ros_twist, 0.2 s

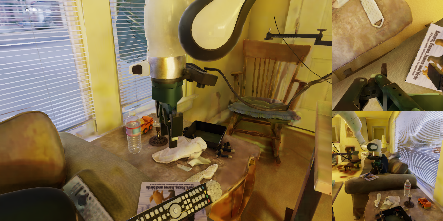R 466 396 255, -2 1 -100, -80 60 2, 64. Camera 203 788 544, 52 -75 -40, -83 -56 -1

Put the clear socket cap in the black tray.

twist: {linear: {x: 0.079, y: -0.081, z: -0.008}, angular: {x: 0.00, y: 0.00, z: -0.09}}
gripper: {position: 0.064}
